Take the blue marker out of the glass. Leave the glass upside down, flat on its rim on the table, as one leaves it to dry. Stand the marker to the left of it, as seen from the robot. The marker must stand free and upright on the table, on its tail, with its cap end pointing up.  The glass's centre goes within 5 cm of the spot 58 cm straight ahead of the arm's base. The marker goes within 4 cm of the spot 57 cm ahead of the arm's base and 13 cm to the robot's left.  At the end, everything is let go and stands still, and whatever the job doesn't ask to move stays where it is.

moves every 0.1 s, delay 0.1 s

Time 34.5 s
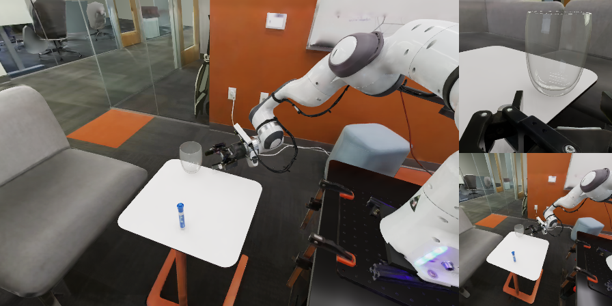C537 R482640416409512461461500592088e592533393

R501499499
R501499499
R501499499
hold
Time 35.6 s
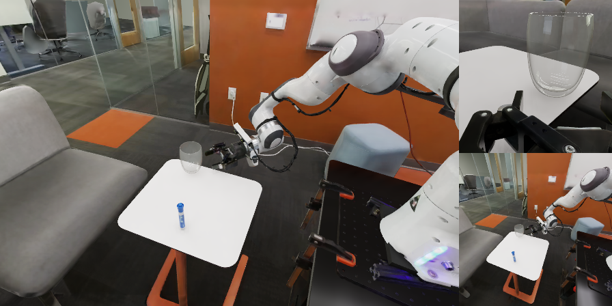C537 R482640415409513461460501592088e591532393

R471510490
R472511494
R475510499
R477510502501503500500
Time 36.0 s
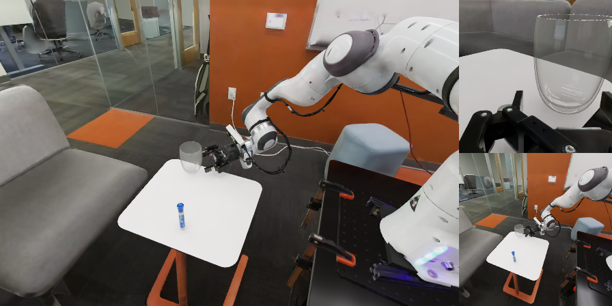C537 R475639409410513458458501591088e586532391

R481510504501504500500
R483511504501503500500e488514494
R484511504500503500500e488514493
R484511503
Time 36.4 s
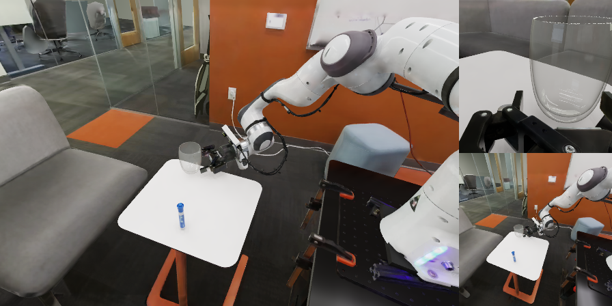C537 R471639408410513460459502591088e584532390

R485511502
R486509502
R487508502
R489509503
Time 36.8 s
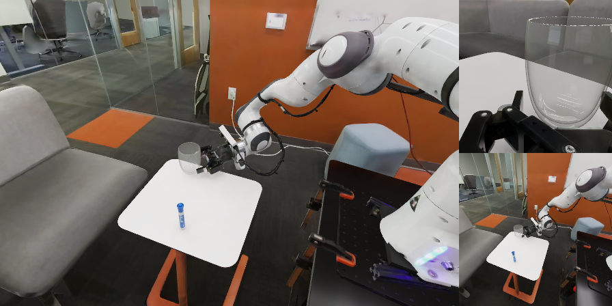C537 R468639407409513460459502591088e582532389

R491510504
R493510505
R494510506
R494510506
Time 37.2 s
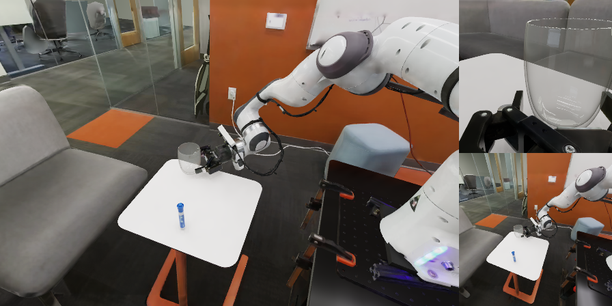C537 R467639407410513459459502591088e581532389

R494511506
R495510505
R495507504
R496504502
